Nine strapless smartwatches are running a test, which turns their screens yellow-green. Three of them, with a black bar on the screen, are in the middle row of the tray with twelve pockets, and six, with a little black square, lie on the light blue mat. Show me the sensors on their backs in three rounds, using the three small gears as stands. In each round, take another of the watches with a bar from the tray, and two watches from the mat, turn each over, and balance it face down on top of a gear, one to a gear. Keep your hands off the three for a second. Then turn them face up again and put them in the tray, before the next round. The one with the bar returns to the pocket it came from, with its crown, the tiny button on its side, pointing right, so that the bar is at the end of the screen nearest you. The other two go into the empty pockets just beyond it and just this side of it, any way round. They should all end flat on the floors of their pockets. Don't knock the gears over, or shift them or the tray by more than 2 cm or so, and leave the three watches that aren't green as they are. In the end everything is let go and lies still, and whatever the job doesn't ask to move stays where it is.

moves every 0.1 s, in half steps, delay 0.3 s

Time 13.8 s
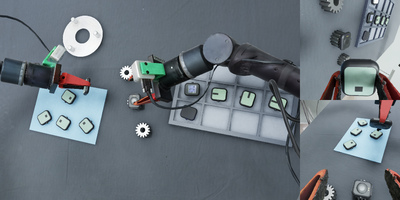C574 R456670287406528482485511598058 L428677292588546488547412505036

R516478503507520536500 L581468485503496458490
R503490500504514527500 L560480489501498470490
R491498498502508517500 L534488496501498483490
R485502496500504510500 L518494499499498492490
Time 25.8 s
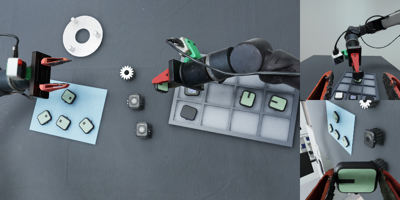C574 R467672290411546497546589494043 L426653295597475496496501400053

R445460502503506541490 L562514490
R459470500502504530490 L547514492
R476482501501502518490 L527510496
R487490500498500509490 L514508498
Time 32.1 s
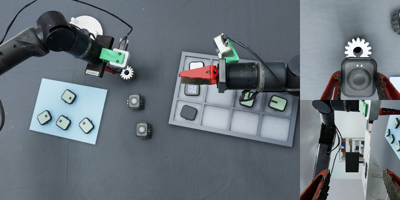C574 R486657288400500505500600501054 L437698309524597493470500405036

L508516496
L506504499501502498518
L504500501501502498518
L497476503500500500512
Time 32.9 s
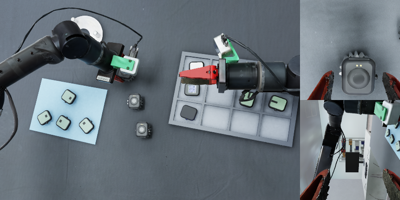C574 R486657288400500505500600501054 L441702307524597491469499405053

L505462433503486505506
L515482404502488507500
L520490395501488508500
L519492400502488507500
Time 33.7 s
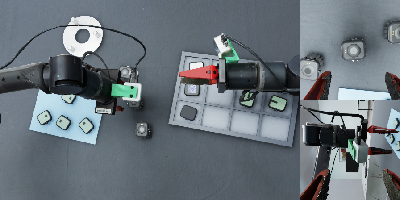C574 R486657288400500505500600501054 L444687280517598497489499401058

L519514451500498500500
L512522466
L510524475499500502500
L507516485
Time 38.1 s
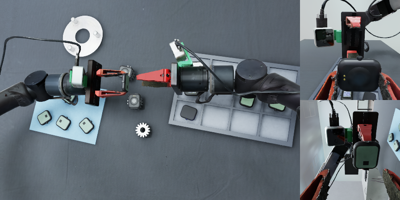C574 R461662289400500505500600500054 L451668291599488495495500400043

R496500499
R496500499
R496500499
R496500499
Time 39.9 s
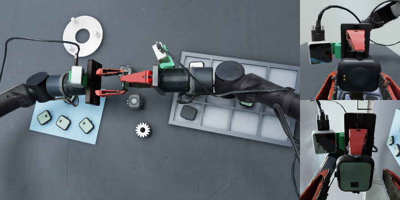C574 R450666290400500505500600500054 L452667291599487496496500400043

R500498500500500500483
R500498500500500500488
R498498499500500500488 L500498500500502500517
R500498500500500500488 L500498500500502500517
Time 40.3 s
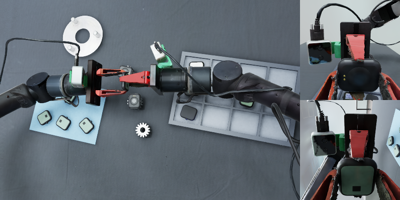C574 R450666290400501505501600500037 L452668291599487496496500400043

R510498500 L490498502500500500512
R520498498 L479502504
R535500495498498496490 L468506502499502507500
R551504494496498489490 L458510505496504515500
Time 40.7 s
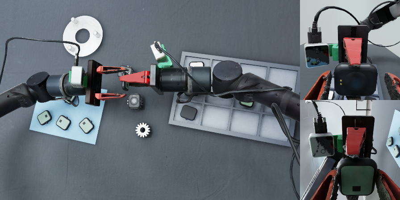C574 R450666290400501505501600500037 L452667291599486495495499400058

R562514486489492468490 L469518503494512536500
R569520481483486453490 L483522502492520555500
R576518482488484442490 L492518504499526566500
R580524477488482434490 L496516505502530571500
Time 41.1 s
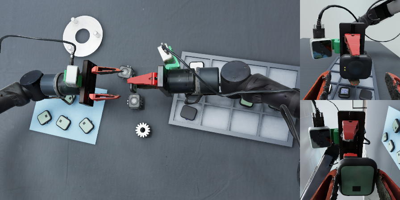C574 R457670288401512501512599492037 L447670289599497489488492401058

R580522474493484433490 L503514503509530572500
R578524476497488433490 L509514505516526569500
R578524476503492433490 L510516503522520569500
R578526476507496431490 L512518502527514568500
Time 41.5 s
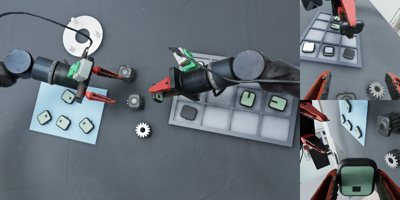C574 R471676282417553486555582485037 L444676288584545470477479405058

R577524474511502432490 L514516496532506569500
R575524473514506432490 L512516494535500569500
R570522474514510437490 L513516493532496562500
R561522475514512444490 L516516493531492558500
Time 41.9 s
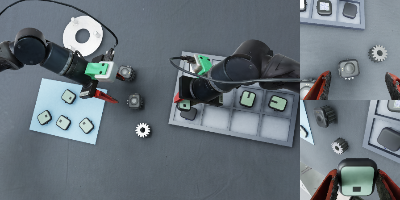C574 R487683277453587487588546487037 L443682288547584475481481404058

R546526481511510458490 L516522493523494544500
R531532484509508469490 L520528491516496531500
R514532486504504483490 L512532492509496517500
R504526488500500490490 L509534492504498508500
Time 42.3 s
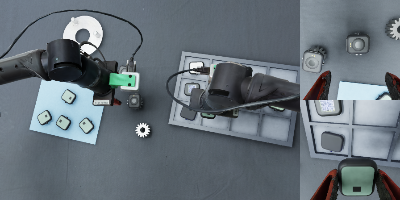C574 R501688273490600498598509480037 L443685288509600496492496400058

R503516497 L503524497
R500508500 L500514500
L499508502
L497504503
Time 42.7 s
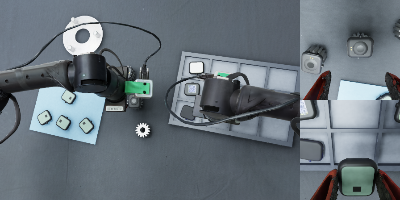C574 R503693271499600500598501478037 L445690287500600500494500400058

L497506503
L497504503
L497504503
L499504502
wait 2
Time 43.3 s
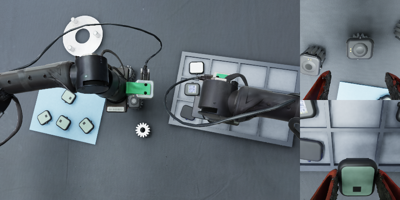C574 R503694271500600500598500478037 L445691287500600500494500400058

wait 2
R500516500 L504514498
R498530499 L507526495
R498554496 L510550488
R495568496500498503490 L513566484
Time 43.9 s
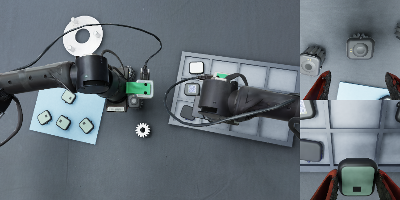C574 R503694272500600500598500478037 L445692287500600501495501400058

R495564496 L510562485
R497552495 L507552488
R496530499 L505530494
R497514500 L504514495
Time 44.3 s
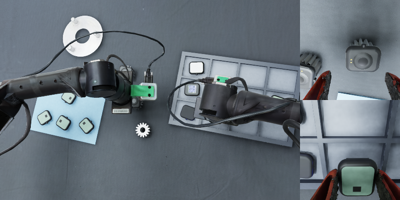C574 R503706271500600500598500478037 L445702286499600501495501400058

R496504502502500501514 L504504498498500499471
R497500500502500501509 L506502499498500499471
R497500500499500502505 L503500500498500499483
L504500498498502499487
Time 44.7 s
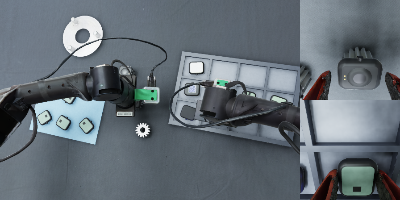C574 R503710271500600501598500478040 L446706286499600500496500400046

R498486499 L503490500500502500487
R498474499 L503482500501500498487
R493458502499496507500 L504464498498502496490
R491446505498494512500 L503450503498504493490
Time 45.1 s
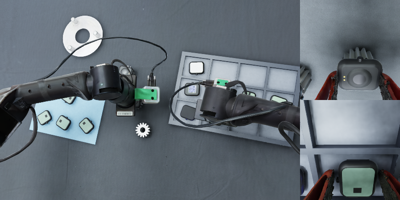C574 R503710271500600500597500478046 L446706286499600500496500400043

R478442515495490532508 L501444511493506474490
R464440522490486548508 L502446514487510456490
R461438533488490560505 L488446521482506442490
R456434539489492565500 L484446523478504434490
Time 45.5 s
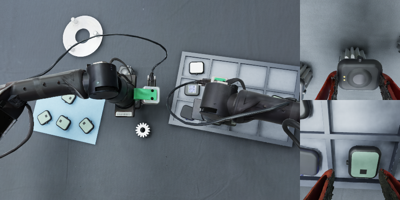C574 R498701271487599496598512485049 L449699284509599495491496400043

R453434539490498567500 L481448523478498434490
R450434540492502568500 L483450527478490434490
R449434538496506569500 L487450523483486432490
R449438538497512567500 L488456518487482433490
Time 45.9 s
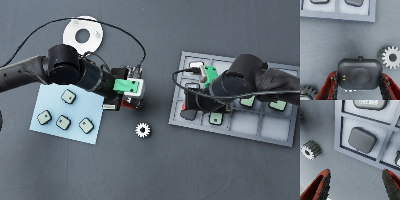C574 R485686276440578484580559491053 L452686286556579477479487403043

R448442533503516567500 L487460516491478434490
R447444532509518566500 L489462514495476432490
R449448526511518560500 L488468511498478439490
R452454525513518554500 L491472505500480446490
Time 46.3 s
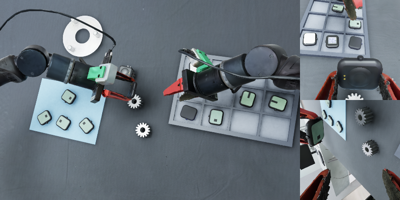C574 R475674283412545489546588490053 L453675289587545479481491402043

R454470519510514542500 L495480503501484460490
R455486515506510531500 L497488500500488472490
R460498509503506518500 L498492499500494484490
R468504505501504508500 L497496497498498493490
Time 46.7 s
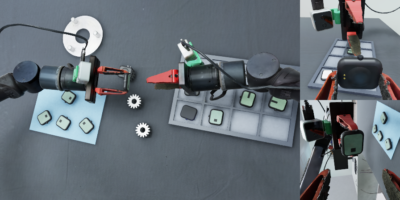C574 R466663288400509502509600498053 L452668291599508492492499400043

R482504503 L498496499
R492504504
R499502504
R500502503 L497496500
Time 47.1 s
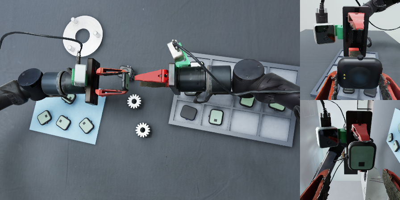C574 R460663289400500505500600501053 L452667291600501495495500400043

hold
hold
hold
hold
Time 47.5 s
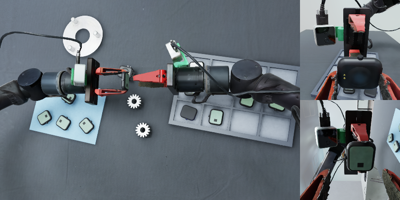C574 R459663289400500505500600501053 L452667291600501496496499400043

R485506503
R471510505
R456510501
R449506500
R463502498
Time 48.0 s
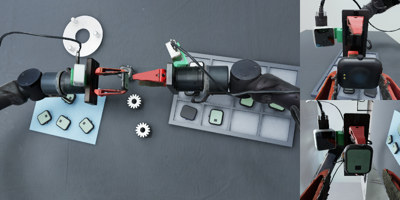C574 R457664290400500506500600501053 L452667291600501496496499400043

R478500498
R491500498500498500470
R497500500500500500470
R497498500500500500483
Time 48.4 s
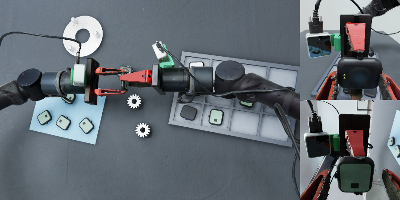C574 R450665290400500505500600500053 L452667291600501496496499400043

R497500500501500498488
R498500499501500498488 L500498500498500499517
R498500499501500498488 L500498500498502499516
R508500499 L492500501500502500512
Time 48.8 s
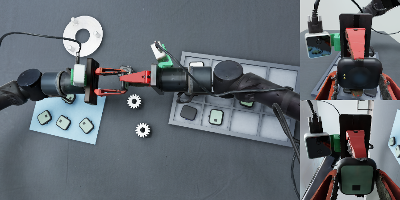C574 R450665290400500505500600500037 L452667291600501496496500400043

R520498498 L482502503
R537502499498498496490 L471504505495500506500
R553506501496498489490 L461508510490502512500
R567516510494496469490 L468514515471506533500
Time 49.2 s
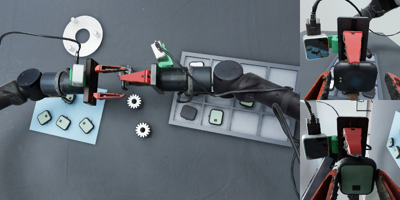C574 R450665291400500506500600501037 L451666291600500494494499400058

R576520517489494453490 L479520519453510552500
R587518526492492440490 L487514528454508563500
R591524527494492434490 L496514530455506572500
R592524530495494432490 L504512527464498574500
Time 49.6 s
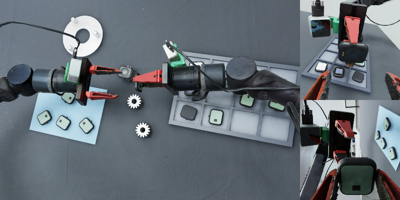C574 R461670291402521501520598492037 L444671291597520487493471404058

R593526531495496432490 L509512527471492574500
R592528530499500430490 L506512525482480573500
R587526529502502430490 L507514526492470573500
R580524525503502433490 L507514521502460571500
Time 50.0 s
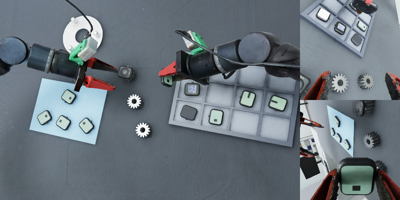C574 R479678295423564493564576487037 L441677296575561476520444420058

R577526523504504434490 L507516521509450569500
R569524522506506438490 L509514515514448560500
R563522520505508443490 L510514513517446552500
R543524514504504457490 L514520508517458539500
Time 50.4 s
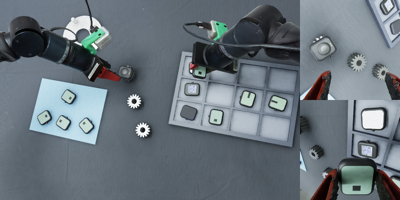C574 R498685300463593496592536483037 L439682302538592492571465439058

R528530510504504470490 L516526505514470527500
R518530507502504481490 L513530500506482515500
R511530499499502489490 L510532498501492508500
R506518499 L506522499
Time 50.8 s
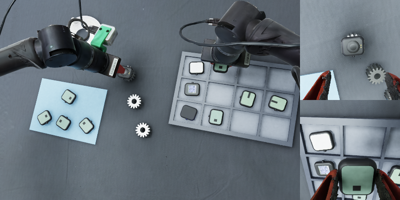C574 R509689304494600501598506479037 L439685305508599512594496466058

R503510500 L504514498
R503504500 L503508500
L499506502
hold
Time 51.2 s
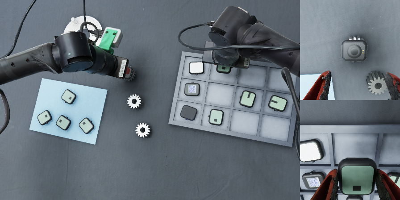C574 R510694304499600500598501478037 L440689305505599512595499469058

hold
hold
hold
hold
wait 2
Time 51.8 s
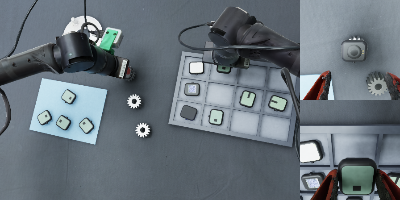C574 R510694304499600500598501478037 L440689305504599512595500469058

hold
R500514500 L500514503
R500528500 L499528504
R497552497 L499554504
R494568501502498501490 L501572506
R494564498 L503568500
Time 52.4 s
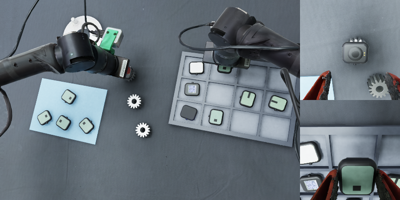C574 R511696303500600500597500477037 L439692306503599513595501470058

R495550496 L505556497
R496528499 L507532498
R496512502 L506516499
R496504505502498501514 L504506501501500498471
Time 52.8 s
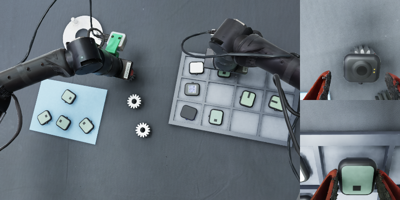C574 R511708303500600500597500478037 L439704307503599512595501470058

R495500506502498501509 L502502501501500498471
R496498505502500501505 L501500498501500498483
L500500500500500500487
R500486503 L500492497498500499487
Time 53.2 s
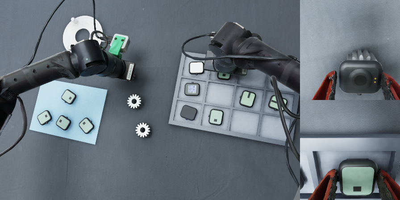C574 R510710303500600501598500478046 L439706307503599513595501470043

R500476500 L500482497498500499487
R493458499499498507500 L499464494498504496490
R490446497498496512500 L498448499499508494490
R472440493498494532508 L500446497495528478490
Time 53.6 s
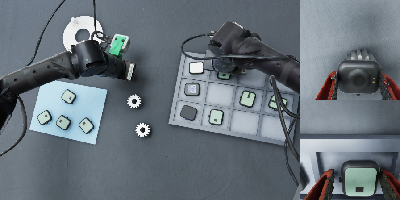C574 R510709303500600501598500478046 L440705306504599512595500470043

R452440487497490549508 L502450494490548461490
R443436482497492562505 L498452493488554447490
R437432480496492566500 L493452492488556442490
R435432479497496567500 L495454493493550435490
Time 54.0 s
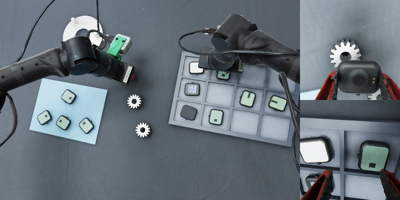C574 R502698301479598497597521484053 L444697302522598503584483449043

R434432480499498568500 L498454496495542432490
R433434477502500568500 L499458492504530431490
R433440475502504568500 L503462487508522429490
R433442472503506569500 L501466483518514430490
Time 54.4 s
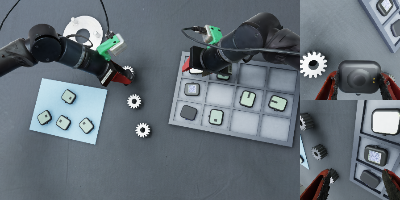C574 R486684298435576494576564490053 L446686298560577480538450422043

R432442473506508569500 L503466487525504428490
R438448476508508560500 L501466480533498429490
R443454475507508555500 L502468478538490430490
R452468480505506542500 L500472477536486439490
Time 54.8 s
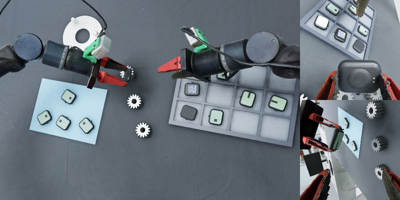C574 R471670294406535499535594495053 L450676296589539477497455411043

R457482483502504532500 L501478480535484446490
R464492487502502520500 L500484484528488461490
R475502490498500509500 L501490486517490473490
R487502494 L502492491511494483490
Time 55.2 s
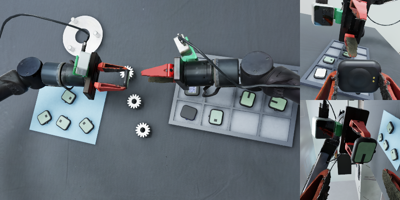C574 R463662291400504505504600501053 L452668293600499491491490401043

R493500499 L501496493503498493490
L500496497
L500496497
L500496500
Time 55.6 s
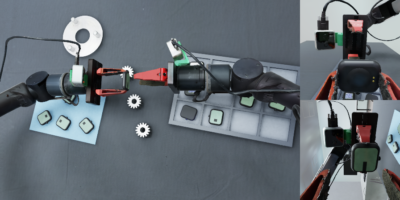C574 R460663290400501505501600501053 L452668291599488496496499400043

L500494500
L500496500
hold
hold
hold
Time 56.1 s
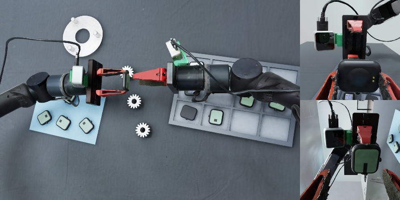C574 R459663290400500505500600500053 L452667291599487496496499400043

R486508499
R472516500
R457520499
R452518502497500500500
R464510500
R480502499
R493500502500500500470
